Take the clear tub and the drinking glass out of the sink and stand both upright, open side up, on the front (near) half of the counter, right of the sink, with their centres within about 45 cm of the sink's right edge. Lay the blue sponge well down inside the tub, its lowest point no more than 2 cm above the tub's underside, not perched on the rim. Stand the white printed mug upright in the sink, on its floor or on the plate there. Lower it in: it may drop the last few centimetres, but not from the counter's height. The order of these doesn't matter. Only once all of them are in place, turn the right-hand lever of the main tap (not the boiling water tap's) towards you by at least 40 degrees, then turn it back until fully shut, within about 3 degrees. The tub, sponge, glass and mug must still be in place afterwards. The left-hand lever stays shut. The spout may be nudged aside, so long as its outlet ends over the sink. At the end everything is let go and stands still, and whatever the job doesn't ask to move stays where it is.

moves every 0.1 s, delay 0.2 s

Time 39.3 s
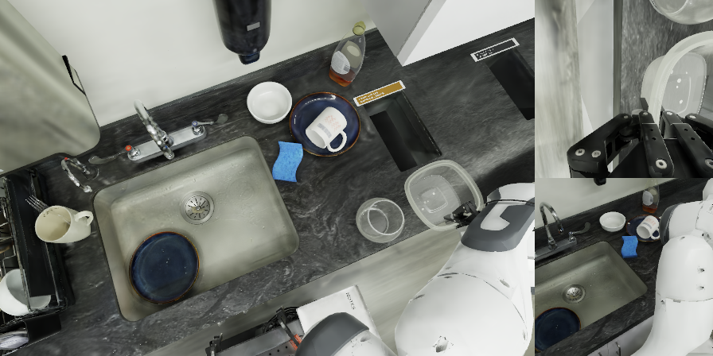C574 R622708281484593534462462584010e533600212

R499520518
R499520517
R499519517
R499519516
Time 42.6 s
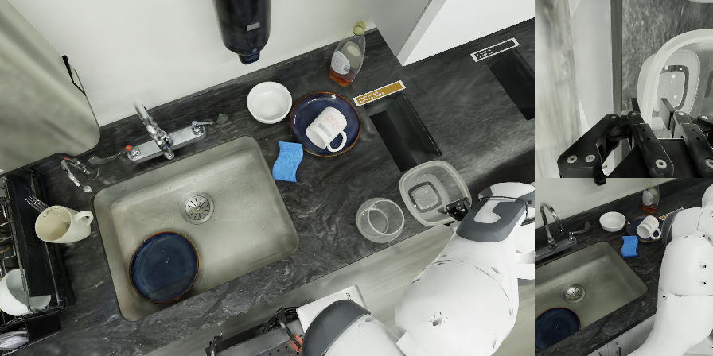C574 R625715285484592537464460584031e536605215

R469457493498496499500
R456470502497495499500
R449482508496494498500
R450489510496494496500
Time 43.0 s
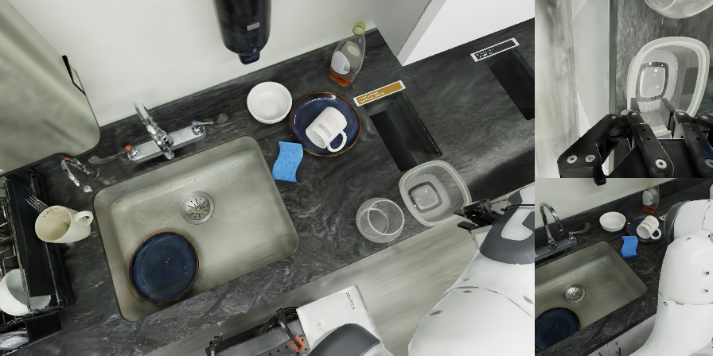C574 R623699282483591537460459582031e533596209

R453491510496495495500
R468495504497497496500
R469494504497497495500
R469494505498496495500
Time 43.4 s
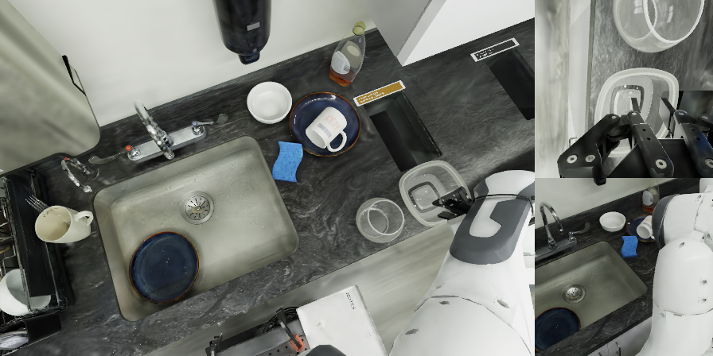C574 R608694287482592534452461579031e526590205

R463492508498495494500
R471494506498496495500
R469495507498496494500
R468496507498494494500
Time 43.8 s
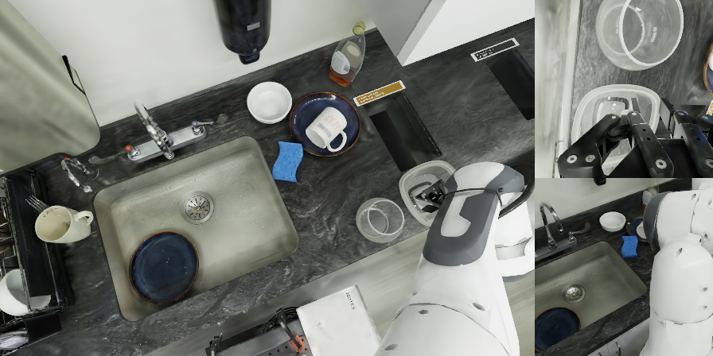C574 R598692291482593533446463575031e521587202

R463496510498493493500
R472497507498495494500
R471498509498494493514
R469500509498493493514
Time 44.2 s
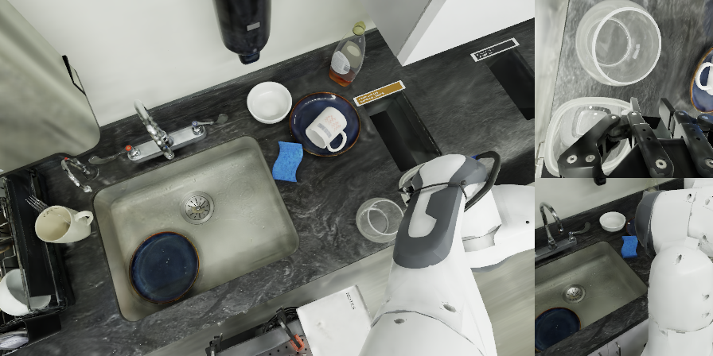C574 R587691295483594531438466571031e517584199

R463501512498491492512
R472501510499494493500
R470502511499493493513
R469504511499491492513
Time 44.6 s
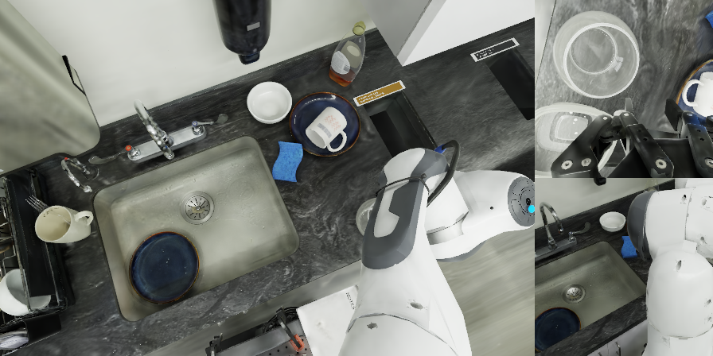C574 R576691298485595528430470564045e514583197

R464505513499489491511
R473504510499492493500
R472505511499491492513
R471506512499490492513
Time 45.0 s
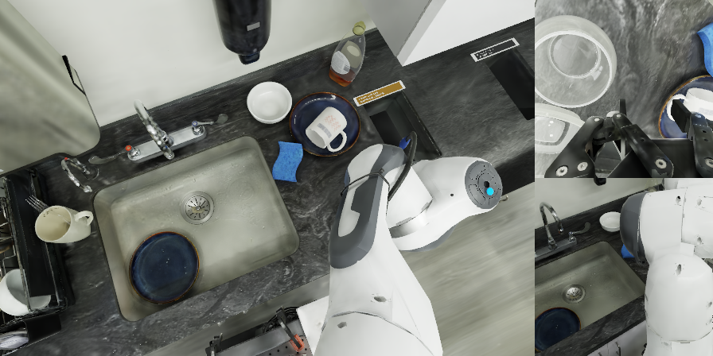C574 R565692302487596526421474556058e510582196

R466507514500488491511
R474506511500491492500
R473507512500490492510
R473508513500489491510
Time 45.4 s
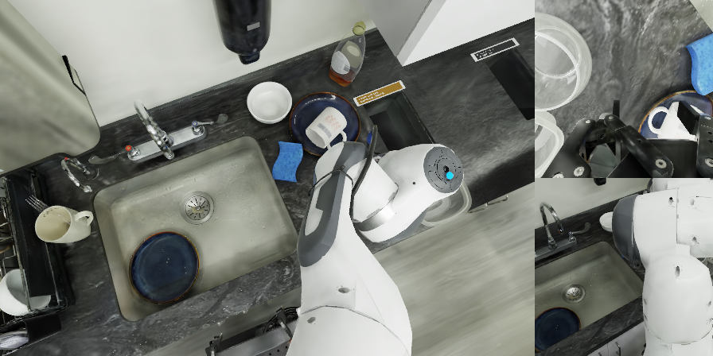C574 R555694306490597524414479547071e507582197

R468510515500488490508
R477509513500491492500
R476512514500491492500
R475514515499490491500
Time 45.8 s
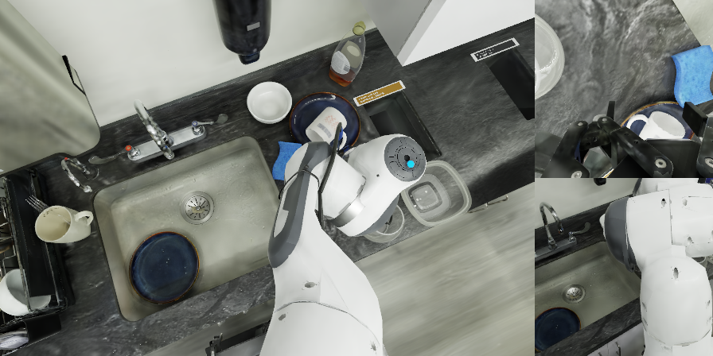C574 R544695310492597523409484537081e504583197

R470516518499488490500
R478513516500491491500
R478513519500491491505
R481513520500492491505
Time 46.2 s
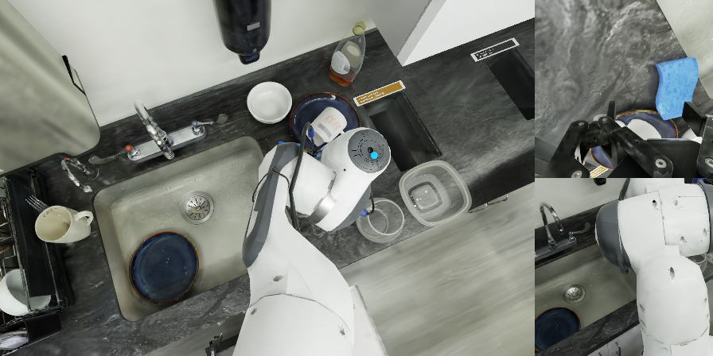C574 R533698312494597522405488528081e501583198

R481512521500492492505
R482512521500493492500
R488510518500494493500
R492509517500495493500
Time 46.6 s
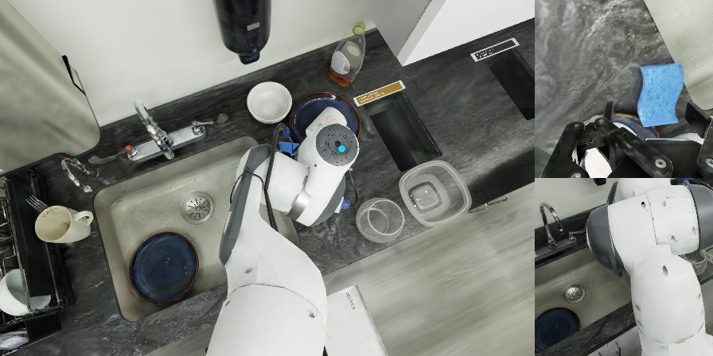C574 R524701315496598521402492519086e498585200

R495508516501496494500
R496507515501497494500
R497507514501497494500
R497507513500497494500
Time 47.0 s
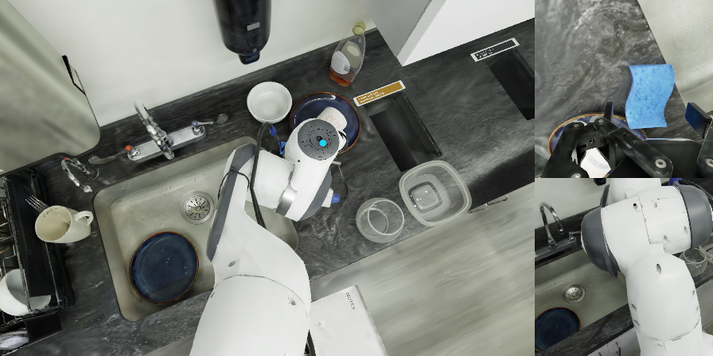C574 R519703318498598521401495515086e495587202

R497507513500497494500
R496507513501497495500
R497506513501498495500
R500505512501498495500
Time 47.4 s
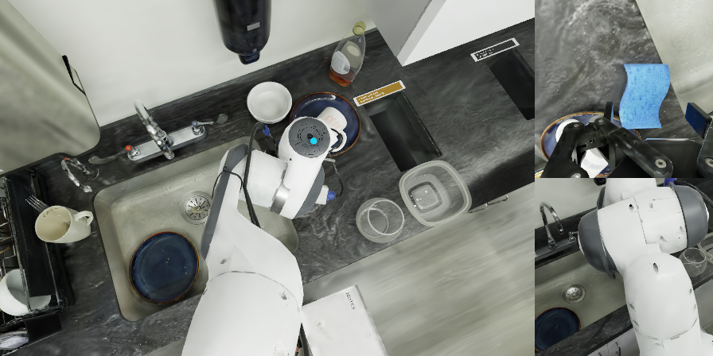C574 R517704319499598520401496512086e494587202

R503504511501499495500
R504504510501499496500
R505504509501500496500
R505504509501500496500
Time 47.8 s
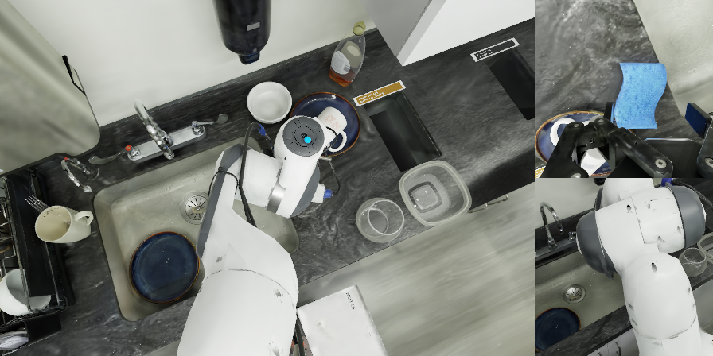C574 R515704319499598521401497510086e493588203

R504504508500500496500
R503503506
R502501504
R502500502
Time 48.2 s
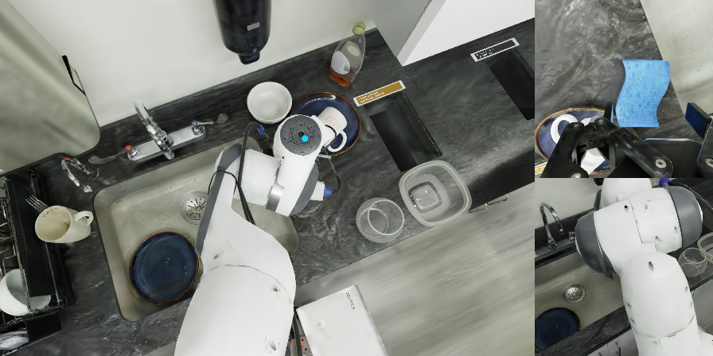C574 R516705321501598521400500509086e493589204

hold
R501498498
R500499498
R499499498
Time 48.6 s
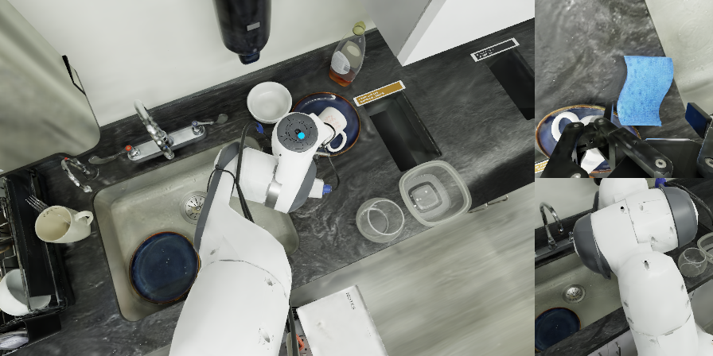C574 R516706322503598521400501510086e492590205

R499499498
R499499497
R499499497
R499499497
R499499498
R499511501
R499523504500501501500
R499536507
R499545512
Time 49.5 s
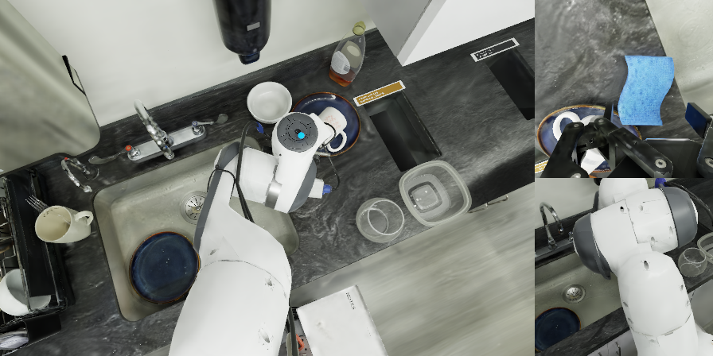C574 R517706322504598521401501510086e492591206

R500542514502501501500
R502535516
R502527516503499501500
R501521515503499501500
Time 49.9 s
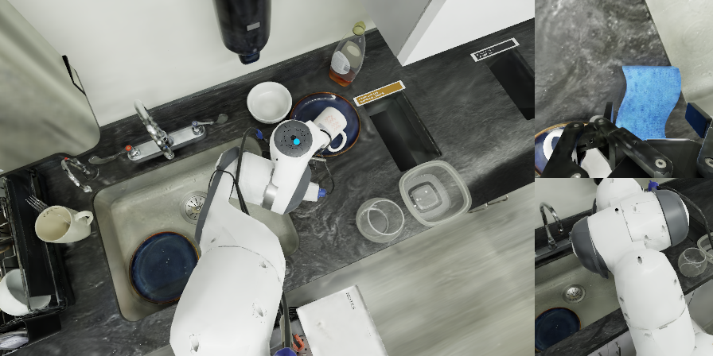C574 R516716322504598520401502512086e490594210

R501514513503499502500
R500510511502499502500
R500506510502498502500
R500505509502498502500
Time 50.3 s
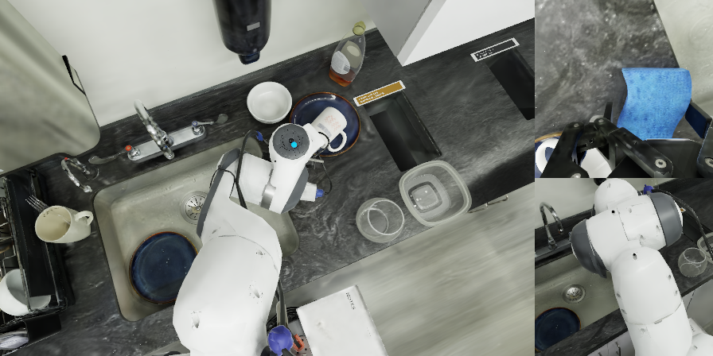C574 R517721324505598520401502513086e490598213

R500505508502498502500
R500506507502498502500
R501505506
R501504505
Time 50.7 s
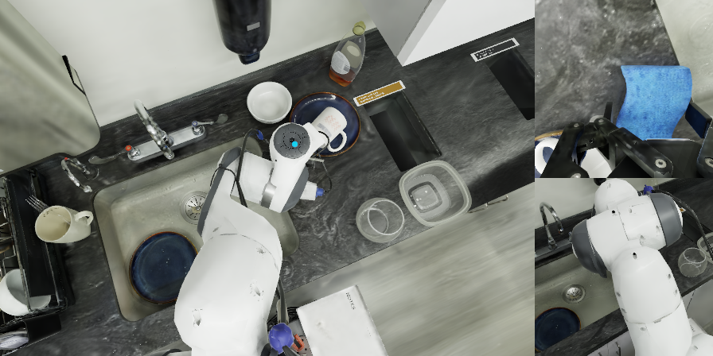C574 R516722325504598521401501513086e490598214

R500502503
R499500502500500500460
R499499500500500500460
R499499499500500500460
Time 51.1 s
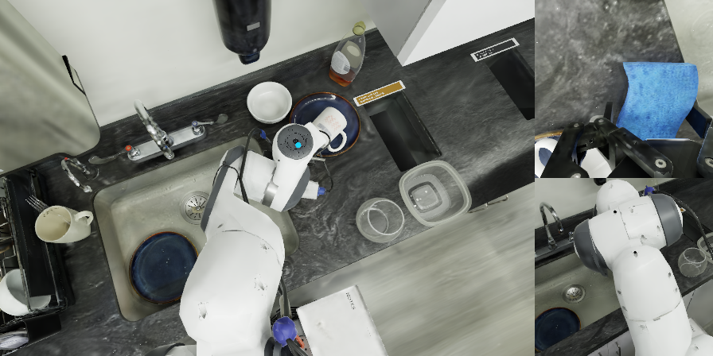C574 R517723326503598522401500512085e491599215

R500499499500500500460
R500500498500500500460
R500500498500500500460
R500500498500500500460
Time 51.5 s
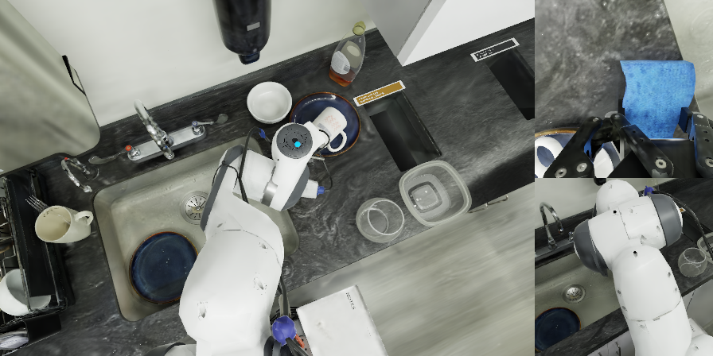C574 R516723327503597522401500511061e491600215

R500500498500500500460
R500500498
R500500498
R500500498
R501500498
R501486498
R501473498
R501459498
R500450496
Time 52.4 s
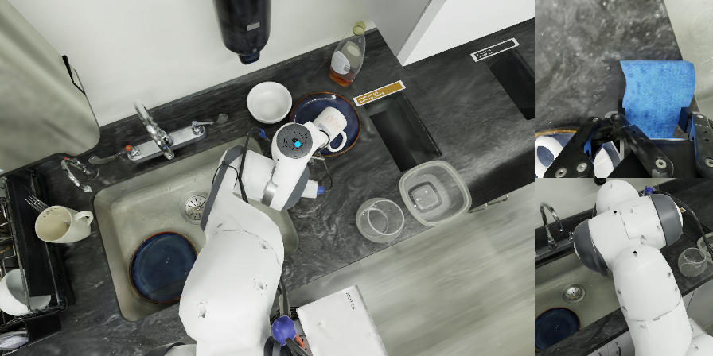C574 R516722327503597523401500511061e491599214

R498460492
R497474490497501500490
R498488489496502500490
R498496489496502499490
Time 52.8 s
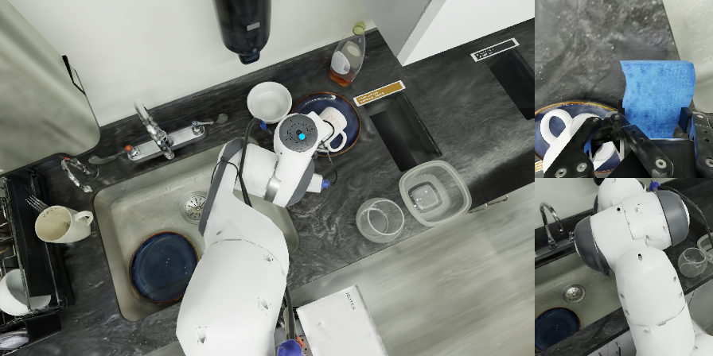C574 R517712329503597525401500510061e492595211

R499498490496502499490
R499497491496502499490
R499496494497502500490
R499495496
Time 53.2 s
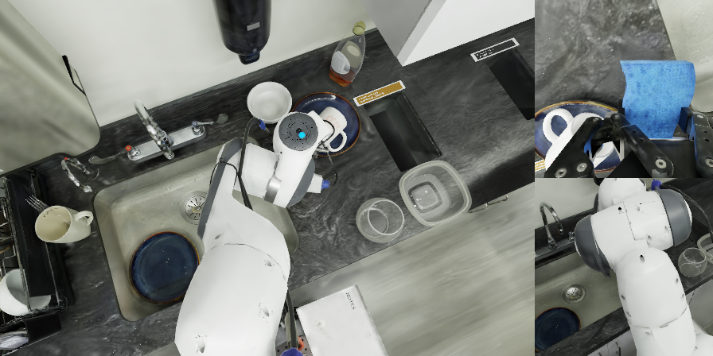C574 R517710327503597524401500510061e492594210

R500496498
R500497499
hold
hold
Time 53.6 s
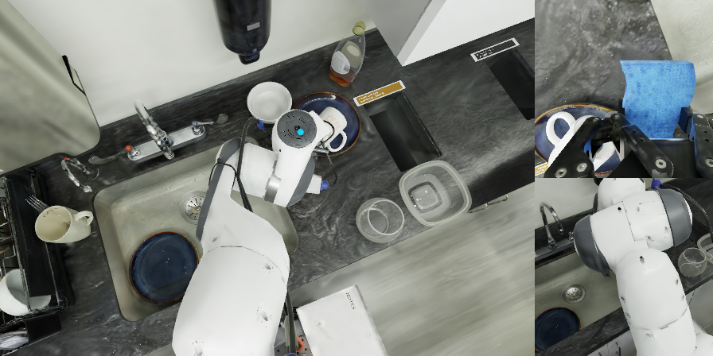C574 R517709326503598522401500512061e492593209

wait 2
R508495491500498500490
R516489483499496500490
R524482474498494500490
R528477468498492500490
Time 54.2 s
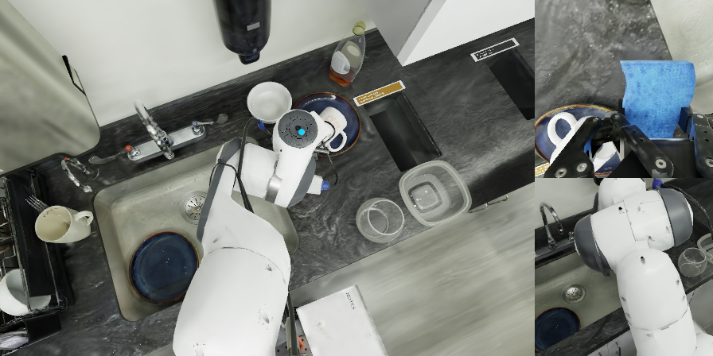C574 R517709325503598521401501512061e492592208

R529474464498492501490
R519480472499493501490
R521482474499492501490
R524483475498491501490
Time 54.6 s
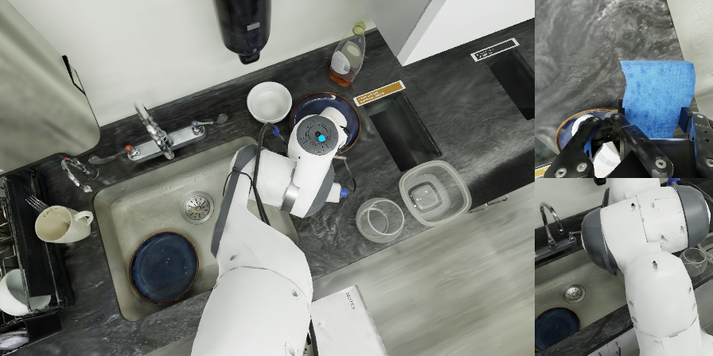C574 R526703317504598519400502508061e496587203

R531482474498491501490
R526485481499493501490
R530485484499492501490
R533486487499491500490
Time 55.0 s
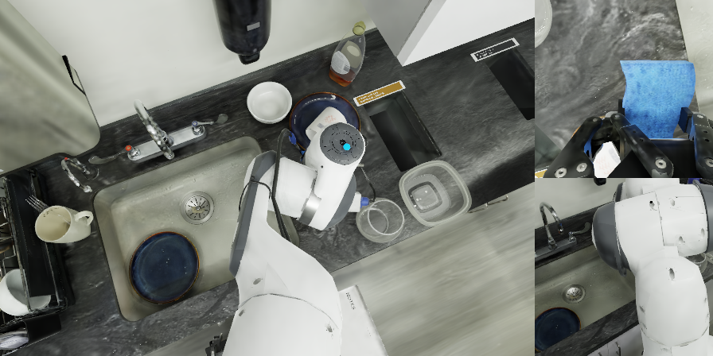C574 R534699309502599516400502502061e501583197

R540486487498491500490
R532489492499493500490
R535490495499492500490
R538490499499491500490
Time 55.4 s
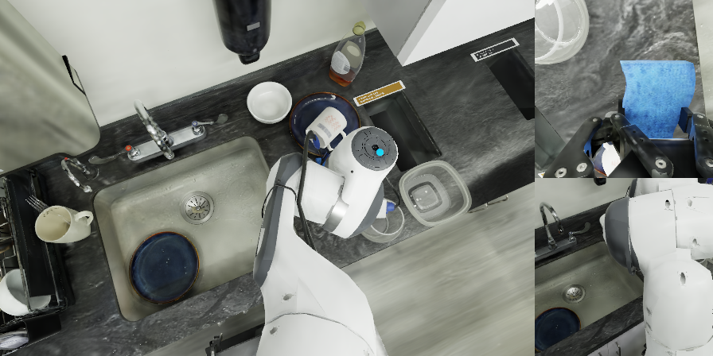C574 R543696304501599514400502496061e505581194

R545490502499491499490
R538491505499493499490
R540493509499493499490
R543496512499492499490
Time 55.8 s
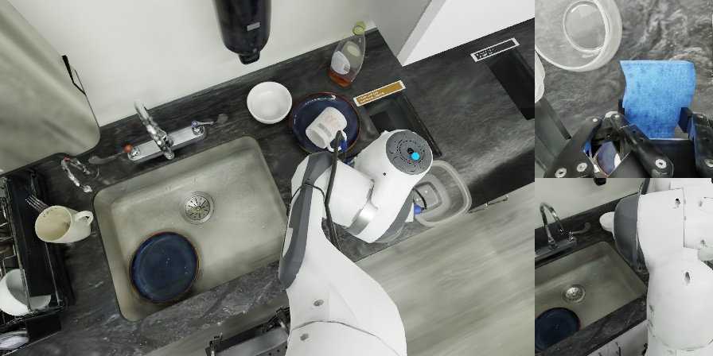C574 R554694300500599512400501490061e508581194

R549498514498491499490
R540501515499493499490
R540503517499493500490
R541505518499493500490
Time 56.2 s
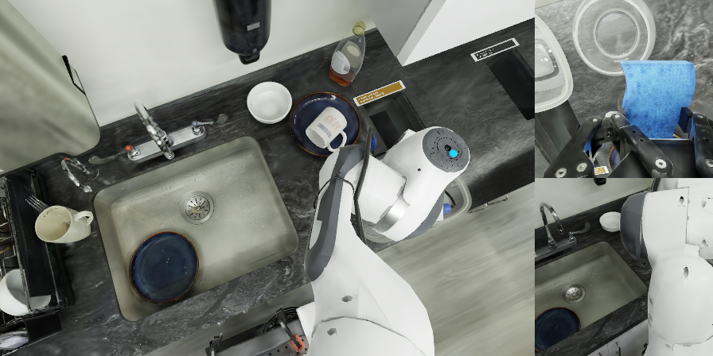C574 R566691299500600509401502485061e511582196

R546505518499492500490
R538505518499493500490
R539508517499493500490
R540510517499492500490
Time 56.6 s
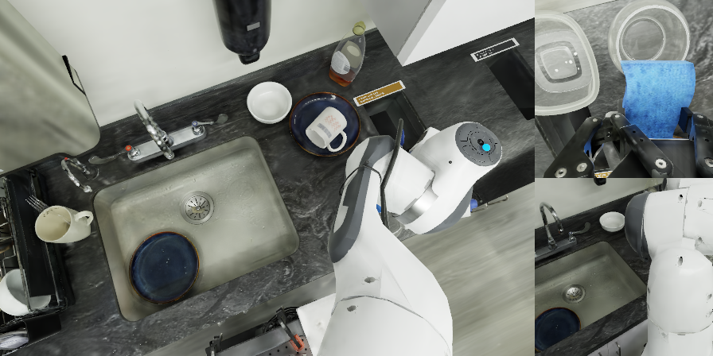C574 R576691298500600507402502481061e513585200

R545511517499491501490
R537511517500493501490
R539514516500493501490
R540518516500492501490
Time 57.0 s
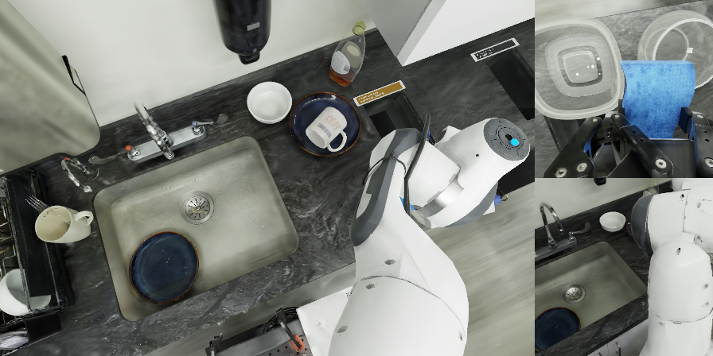C574 R589693298501600504403502475061e518589206

R544521515500491501490
R536519515500492501490
R536523514500492501490
R537525514500492501490
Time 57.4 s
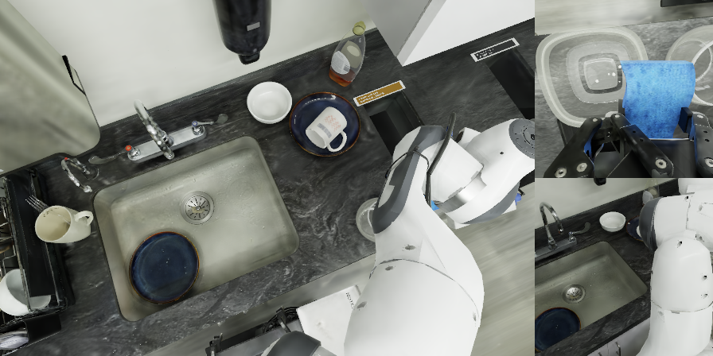C574 R600696297501600502405501470061e523595211

R540529514500492501490
R533525514500493502490
R525534515501494502490
R517538516502495502490
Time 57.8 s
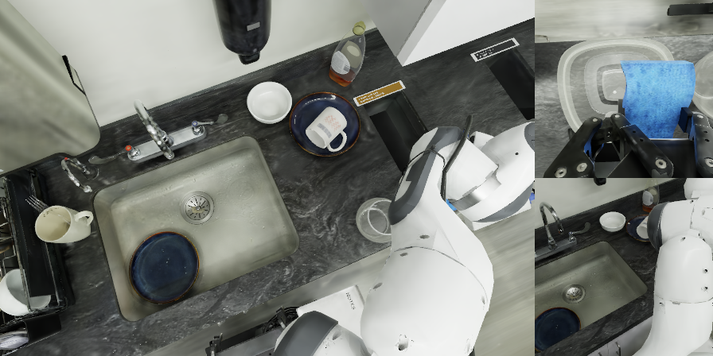C574 R611701296502600499406501465061e529601215

R512541516502495502490
R511539516503496501490
R511531517503496500490
R510527517504497500490
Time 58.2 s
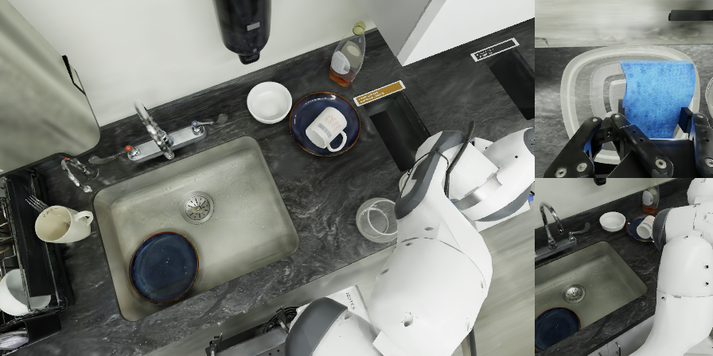C574 R615709296500600497407499463061e533606218

R509524517505497500490
R508523517505497500490
R508522516505497500490
R507521516505497501490
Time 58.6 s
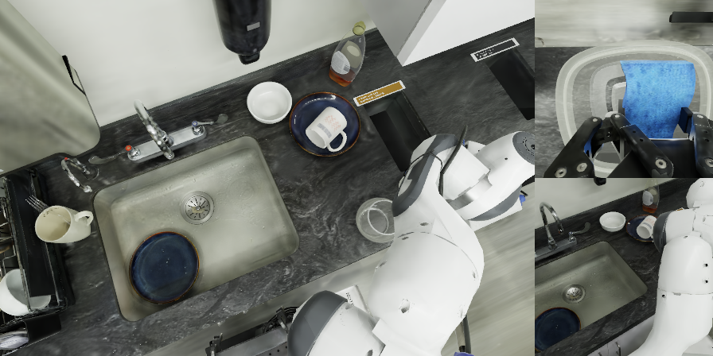C574 R615715296500600496407499462061e534610220

R507521516505498501490
R507521515505498500490
R508520515505498500490
R507517515505498500490
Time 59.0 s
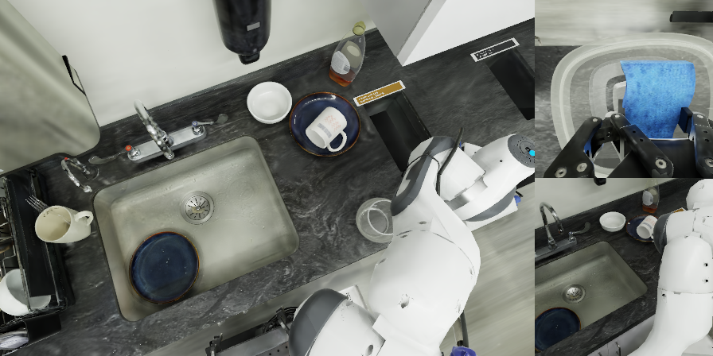C574 R616718296500600496408498462061e534611221

R506514515505498500490
R506512515505498500490
R506511515505498500490
R506511514505498501490
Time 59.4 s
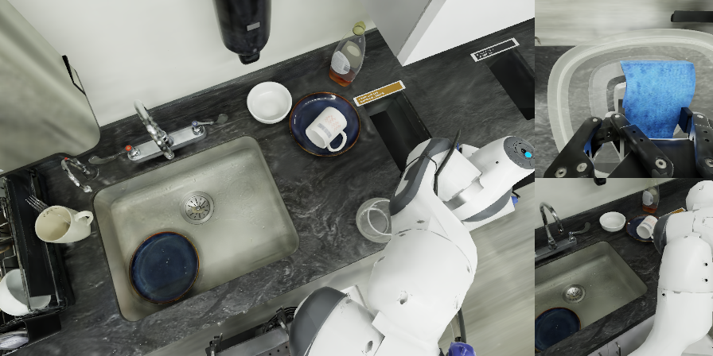C574 R616720296500600496408499462061e535612221

R506511514505498501490
R506510512504498500490
R505507508
R503504505
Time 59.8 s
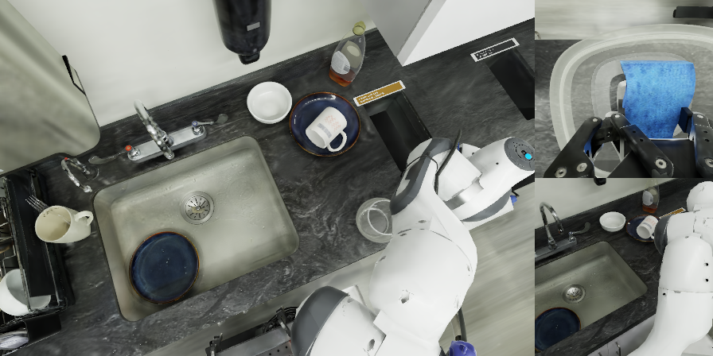C574 R616721298500600498408499461061e535613221

R500500503
R499498501
R499498500
R499498499
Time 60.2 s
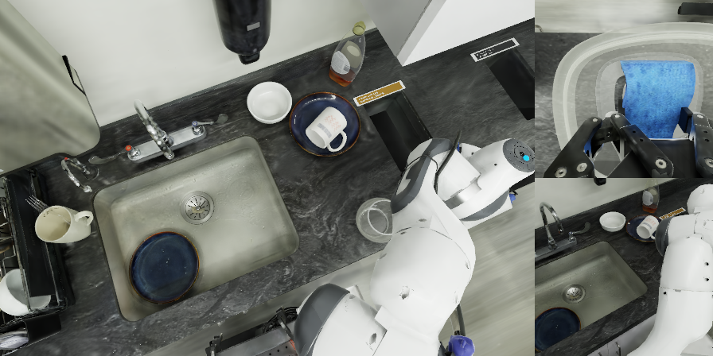C574 R617723300500600500408500460061e537615222

R499499498
R499499498
R499499498
R499499498
R499499498
R499499498
R499499498500500501518
R499498498500500501518
R499498498500500501518
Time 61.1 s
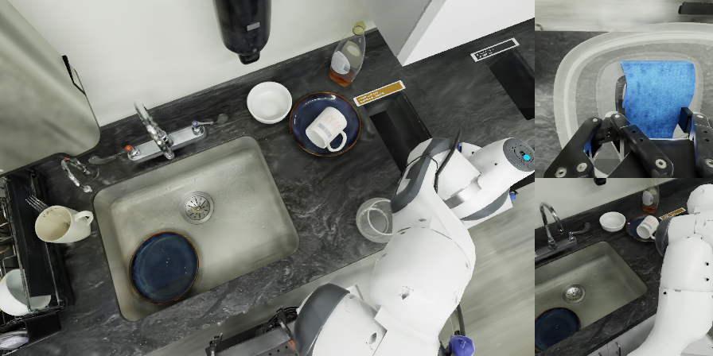C574 R618723300500600500408501460061e537615222

R498497499500500501513
R497484499
R497472499
R494452498500499500500
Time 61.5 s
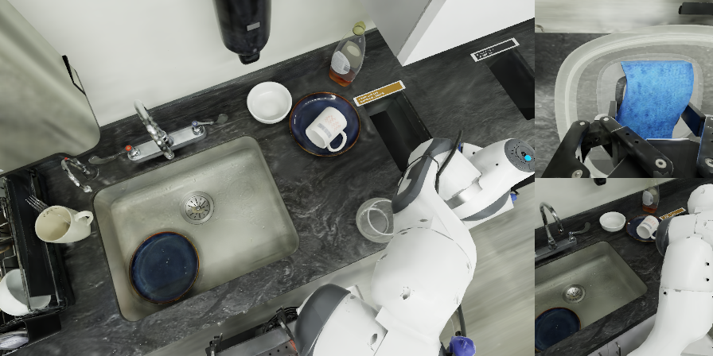C574 R618723300500600501408501460079e537615222

R492437495499499498500
R481431490501496493500
R468431486502495488500
R454437483504493485500
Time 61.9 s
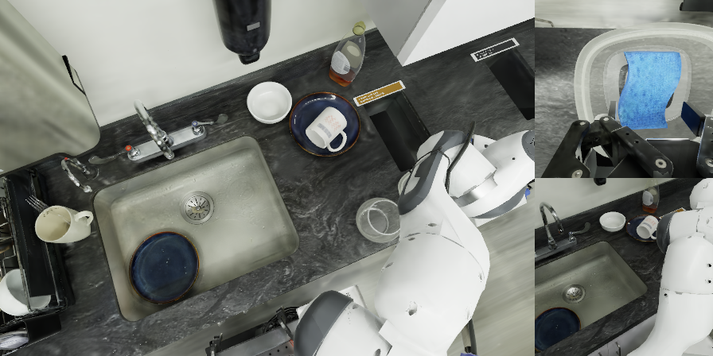C574 R618710302502600504409503459079e534609218

R446442481506493482500
R441447483508492481500
R439450485509491481500
R439454492510491481492
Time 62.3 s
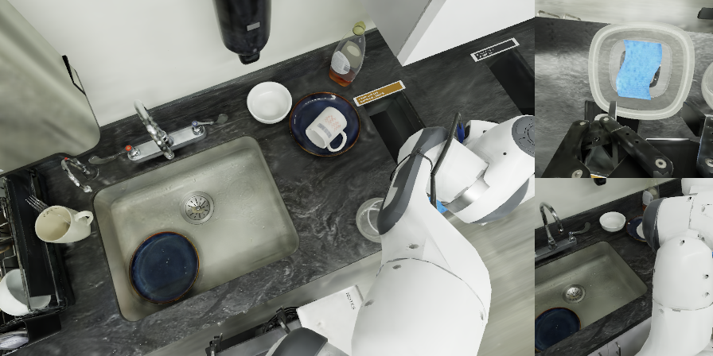C574 R609689302518598509415520452079e523593209

R441457499511491482492
R443462507512490482485
R446464514512490482491
R451471517512490483485
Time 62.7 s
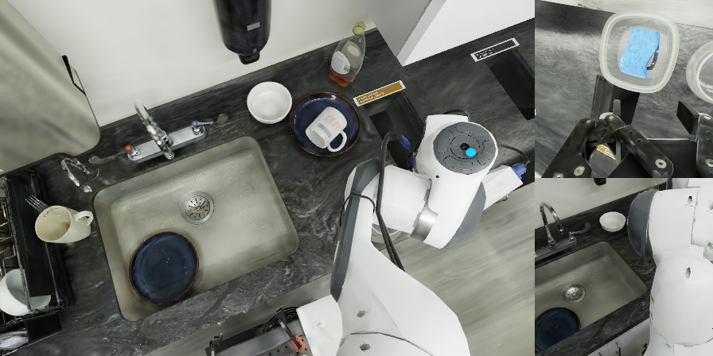C574 R593673303538590520427542446070e513580192

R455476519511491484492
R465482517510493487494
R466489519510493487492
R466494521510493486492
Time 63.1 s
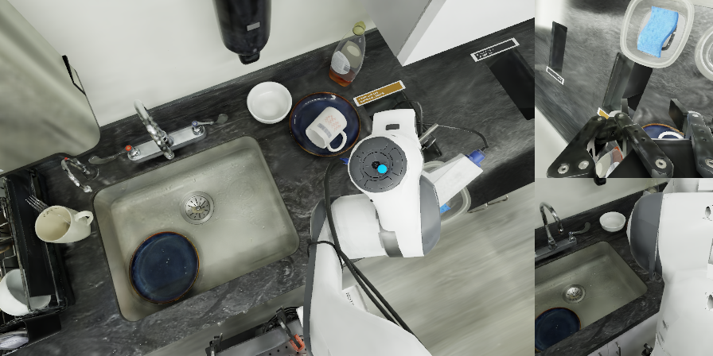C574 R578664309551579533444560443054e512576183

R470497518509494488493
R468504519508494488500
R468509521509493487500
R469513522508493487500
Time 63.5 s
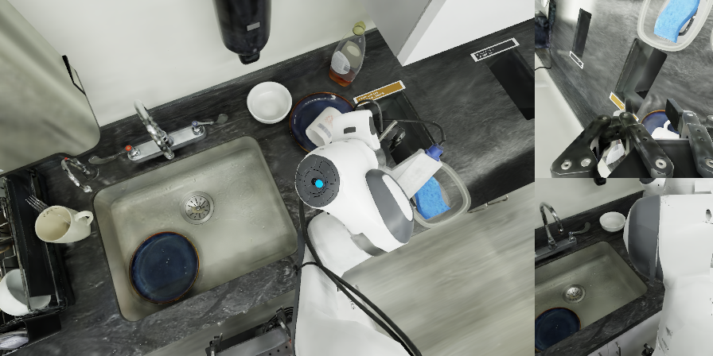C574 R568663315559568543458572444046e510576182

R469521523508494487500
R470525524508494487500
R470528525508494487500
R480519520506496490500
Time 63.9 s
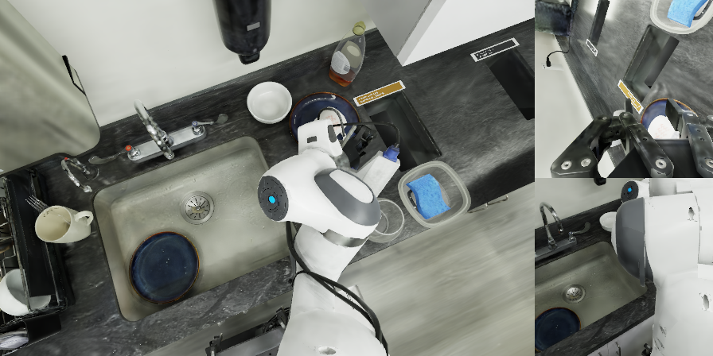C574 R557667319563557552471580447046e506577185

R481519521507496490500
R481518523507496489500
R477522525508496488500
R483516521507497490500
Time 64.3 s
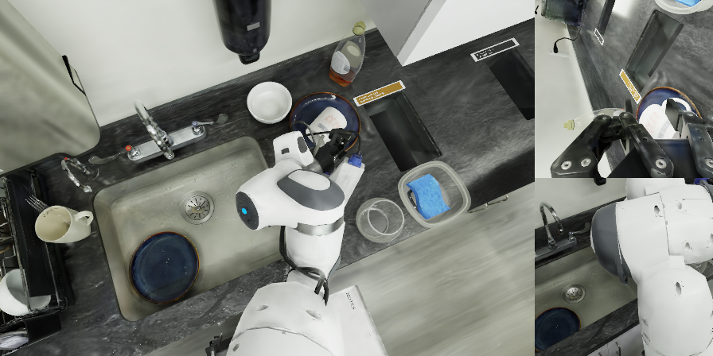C574 R550675322565551557480583448046e500580191

R480518523507497489500
R479520524508496488500
R475524526509495487500
R481517522508496490500
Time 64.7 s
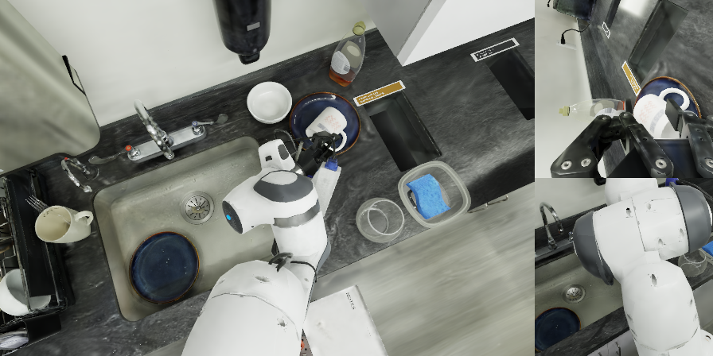C574 R543684326566542562490587451046e491585198

R480518523507495490500
R481516523507495490500
R481516523508495490500
R482515521507495491500
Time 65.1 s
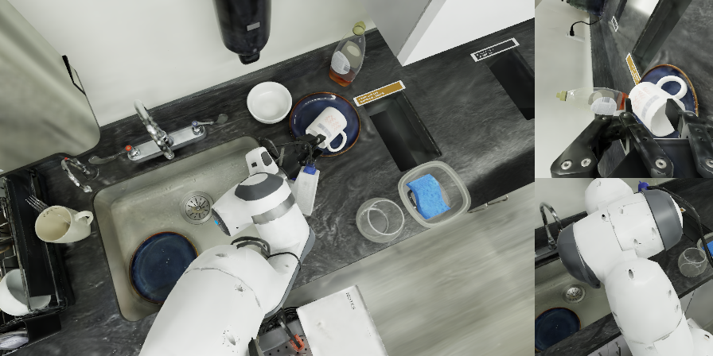C574 R536692329567534566500589455046e484591204

R484512520507496492500
R489509519506496494500
R493506519505497495500
R496504518505497496500
